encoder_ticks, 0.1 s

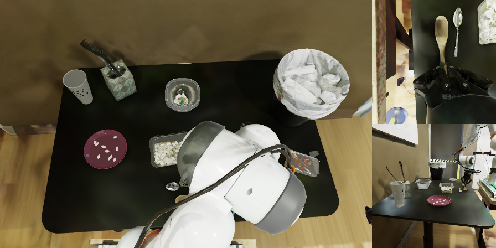R joints -43 26 7 -153 76 162 -29, 259 -161 27, 16 33 -93, 98 6 19, 12. Camera 33 -48 1137, 45 0 -89, 1 -100 0
1558,2344,2132,304,2918,3891,1720,12

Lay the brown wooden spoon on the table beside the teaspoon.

1557,2354,2133,312,2926,3902,1706,0
